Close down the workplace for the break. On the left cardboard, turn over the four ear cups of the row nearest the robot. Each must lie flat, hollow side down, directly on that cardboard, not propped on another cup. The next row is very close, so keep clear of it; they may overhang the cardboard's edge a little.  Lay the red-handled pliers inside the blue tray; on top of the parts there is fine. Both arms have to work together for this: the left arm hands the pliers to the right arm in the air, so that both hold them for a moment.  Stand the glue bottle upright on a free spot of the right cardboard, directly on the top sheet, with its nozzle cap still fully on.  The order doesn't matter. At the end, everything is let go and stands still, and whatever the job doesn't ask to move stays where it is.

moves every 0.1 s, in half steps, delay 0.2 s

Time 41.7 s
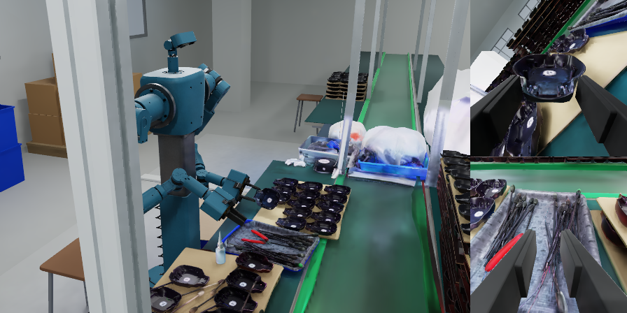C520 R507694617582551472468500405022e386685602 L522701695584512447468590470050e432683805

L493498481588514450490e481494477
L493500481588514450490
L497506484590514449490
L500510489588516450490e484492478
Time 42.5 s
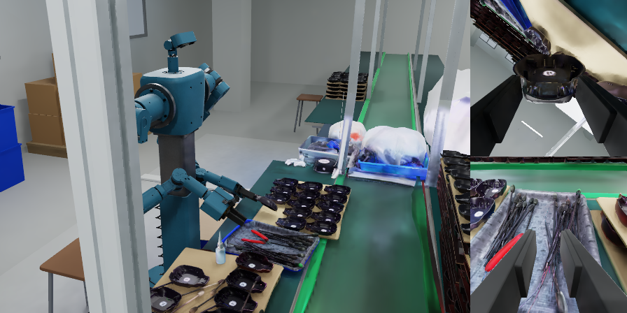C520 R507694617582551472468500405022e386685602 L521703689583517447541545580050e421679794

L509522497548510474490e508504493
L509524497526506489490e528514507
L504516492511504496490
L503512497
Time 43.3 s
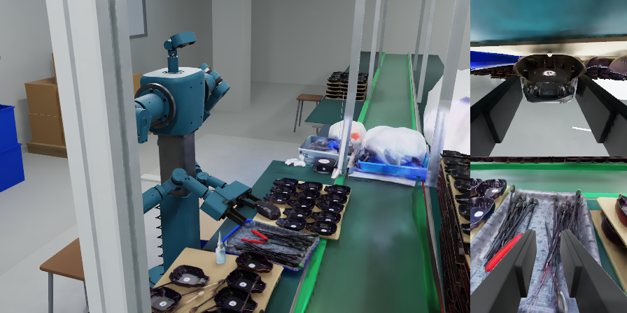C520 R507694617582551472468500405022e386685602 L524711689583521448553500585050e423679792

L499498496500502500517
hold
hold
hold
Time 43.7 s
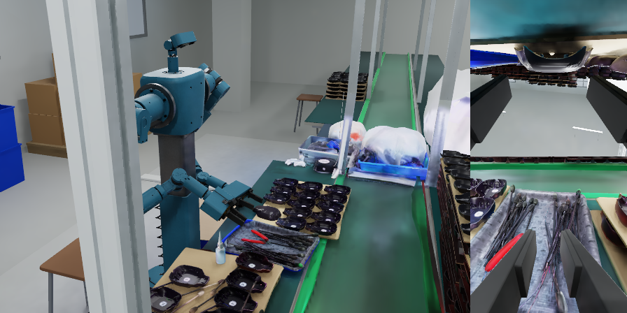C520 R507694617582551472468500405022e386685602 L524710689583521448553500585071e425680793

hold
hold
hold
L496492506486496507500
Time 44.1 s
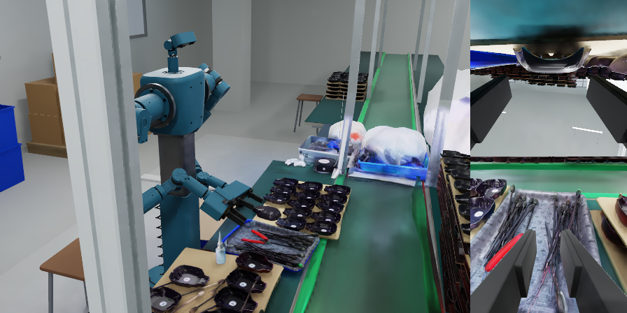C520 R507694617582551472468500405022e386685602 L524710689583521448553500585071e425680793

L493484509472490516500
L490478520448484533500
L490474531425476546500e520508544
L494480538416472549500e535514551
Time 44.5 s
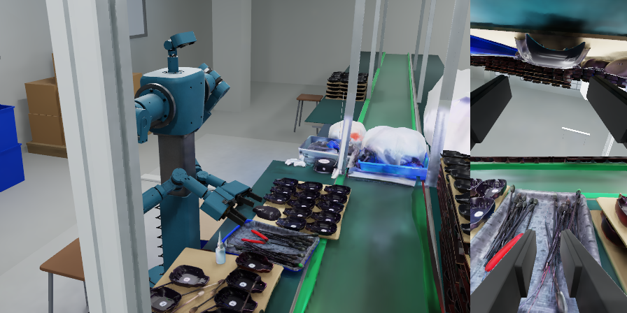C520 R507694617582551472468500405022e386685602 L523707691584520449544528585071e426681796

L501486540412472550500
L505490545409472549500
L506494547409470549500
L506498547410470547500
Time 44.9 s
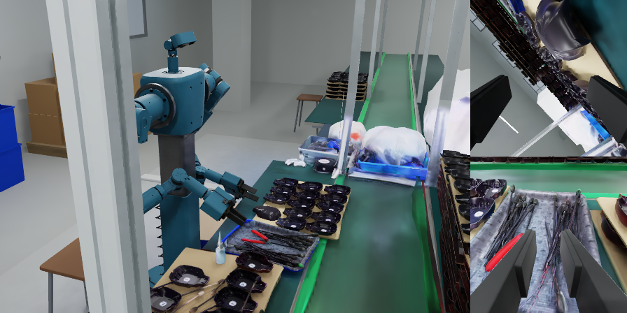C520 R507694617582551472468500405022e386685602 L523703701587521456499592540071e430682805

L507498549408470545500
L509504548407470544500
L512508547407470542500
L515516541406470540500
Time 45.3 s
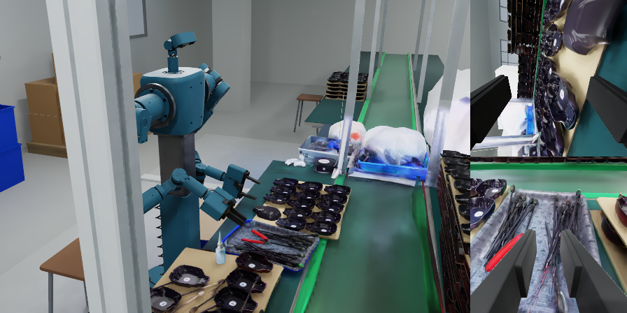C520 R507694617582551472468500405022e386685602 L525703710589522461467591474071e432682811

L518522538405470538500
L518524532408474533500
L515528531411476530500
L509522520437484520500
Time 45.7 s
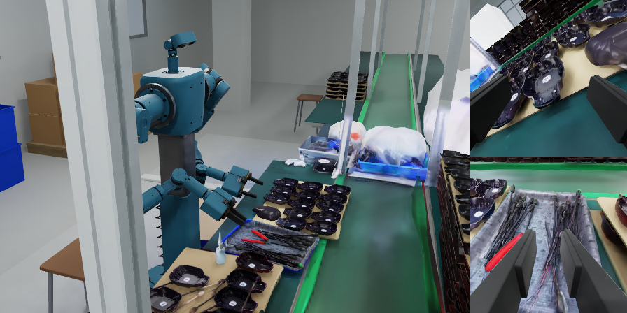C520 R507694617582551472468500405022e386685602 L528708719592521466461526412071e437683816

L503514509463490509500
L502508506482496504500
hold
hold
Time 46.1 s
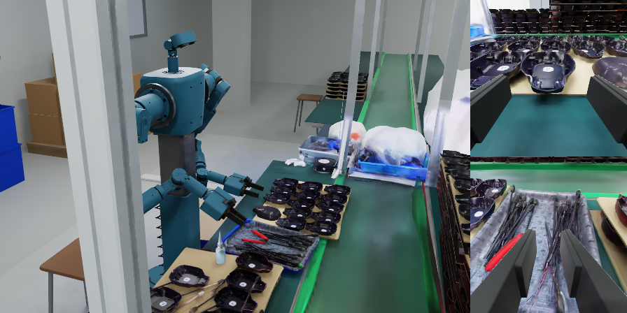C520 R507694617582551472468500405022e386685602 L529710722592519467466500406071e440683818

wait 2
L503504497499498496500
L509506495498496494500
L518512490497494492500
L522518486497494491500
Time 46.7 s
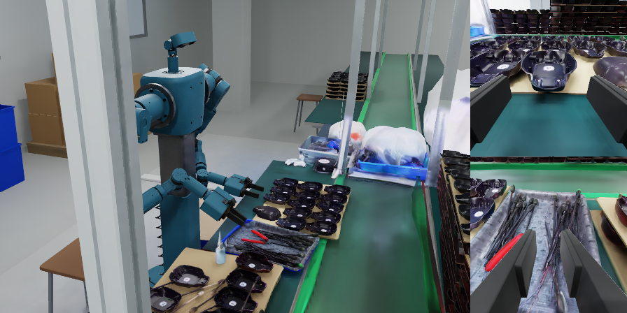C520 R507694617582551472468500405022e386685602 L530712721593516468468500405071e443684816

L525514487497496491500
L523510492498498494500
L517508494e505504485
L509504497
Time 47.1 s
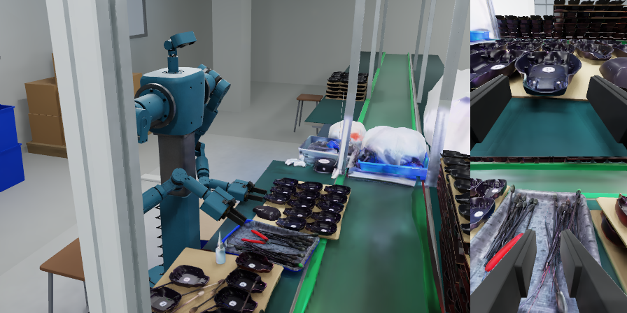C520 R507694617582551472468500405022e386685602 L535715719595510470470500405071e446686811

L504502499499498498460
L502500499499500498460
L500500500500500500460
L500500500500500500460
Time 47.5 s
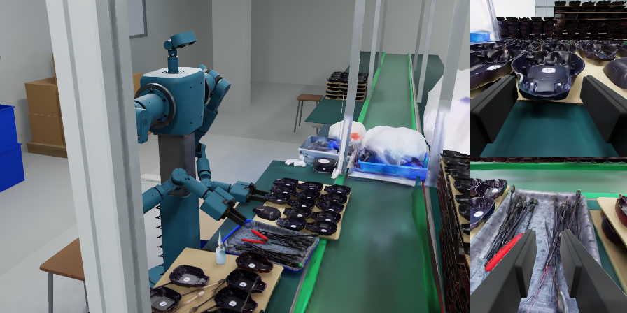C520 R507694617582551472468500405022e386685602 L536715719595509471471500404050e446686810

L500500500500500500460
L500500500500500500460
hold
hold
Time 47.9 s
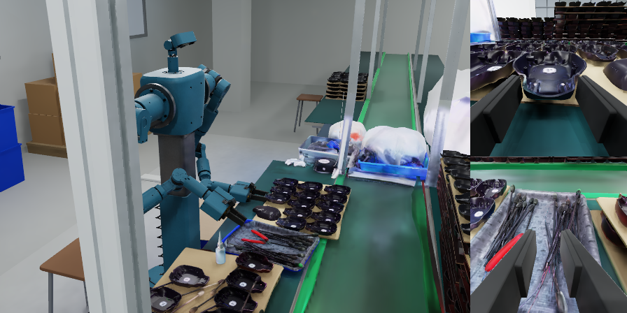C520 R507694617582551472468500405022e386685602 L536714719595509471471501404050e445686810

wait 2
L496490501506500500490
L494480502514502497490
L488464502531504491490
L484452503548506487490
L483458500568508482490
L483468495585512476490
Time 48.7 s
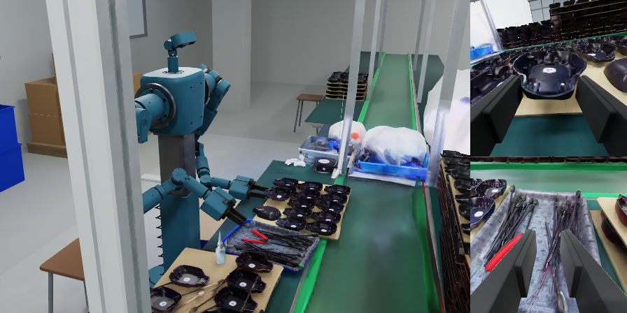C520 R507694617582551472468500405022e386685602 L534706719595510470468534411050e441685811

L485476493592516473490e477492508
L487480494596518472490e482492509
L488486491597518470490
L487494494597518468490
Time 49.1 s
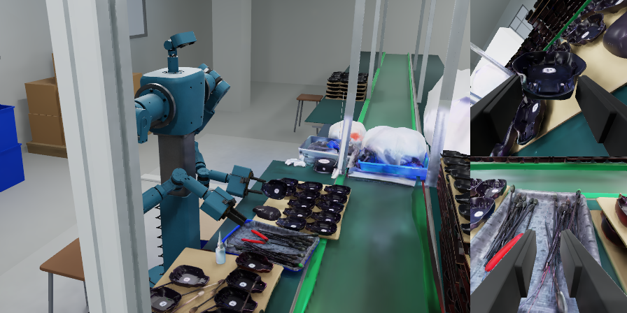C520 R507694617582551472468500405022e386685602 L531701717593513467474589463050e434682812

L489498493596520466490
L492502494596520466490e491496503
L496506495596518466490e496498501
L500508494595518464490
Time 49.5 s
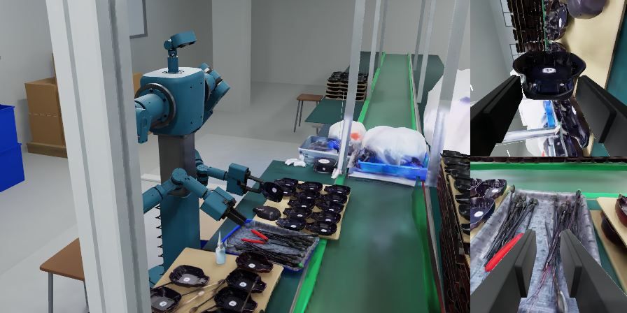C520 R507694617582551472468500405022e386685602 L529701716592515463501592540050e429681811

L504514494595518464490
L507518495595518464490
L508518499588516467490e497500491
L508520499578514470490e504502492
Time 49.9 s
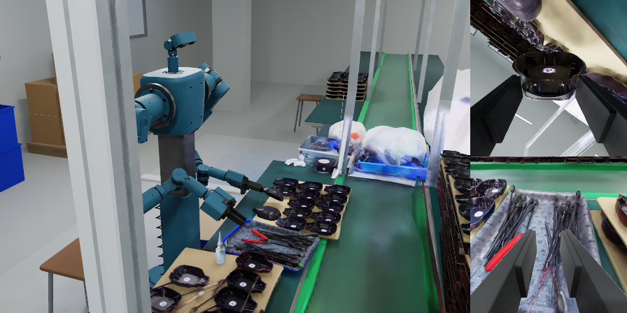C520 R507694617582551472468500405022e386685602 L530704714591517462530537588050e427680810

L509522495553512481490
L509524497527506493490
L508518499512502498490
L504512499
